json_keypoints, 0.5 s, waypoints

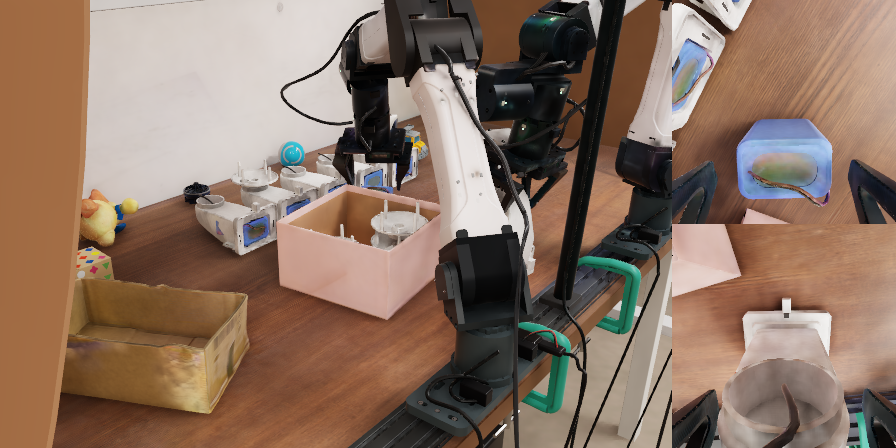R 127 -42 111, 19 -1 -98, -13 -99 -2, 80. L 389 -59 82, 15 -27 -95, -86 -51 1, 77. Camera -289 807 480, 61 -69 -40, -75 -66 -1
{"right": {"points": [103.8, -40.7, 228.4, 133.1, 7.6, 111.4, 120.0, -91.3, 109.8]}, "left": {"points": [372.0, -27.1, 196.3, 347.6, -84.1, 82.6, 431.3, -34.7, 81.5]}}

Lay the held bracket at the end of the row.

{"right": {"points": [104.0, -38.1, 223.8, 127.8, -24.6, 105.6, 123.2, -59.1, 105.9]}, "left": {"points": [342.5, 35.8, 253.6, 308.0, -25.1, 143.1, 407.6, 4.3, 144.7]}}
